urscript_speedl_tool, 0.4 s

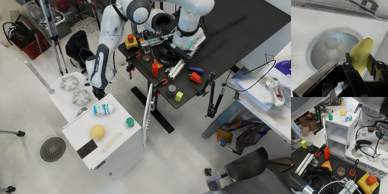R -297 1158 542, 4 93 -37, 80 -25 -54, 29. Camera 1535, 0 89 45, 100 0 0

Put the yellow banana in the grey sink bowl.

speedl(in_tool([0.010, -0.015, 0.145, 0.01, -0.02, 0.02]), a=5)
rq_move(255)
